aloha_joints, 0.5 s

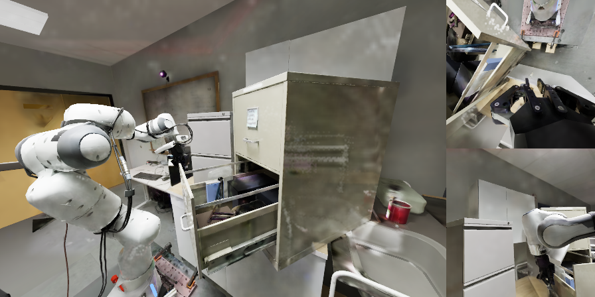R joints 14 -32 9 -130 -14 92 16, 349 73 343, 1 -34 -94, -12 93 -34, 28. Camera -173 -558 651, 81 54 -23, 55 -84 -5
[0.252, -0.560, 0.152, -2.275, -0.252, 1.600, 0.275, 0.32]

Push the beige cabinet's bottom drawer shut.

[0.316, -0.769, 0.206, -2.375, -0.277, 1.469, 0.227, 0.24]
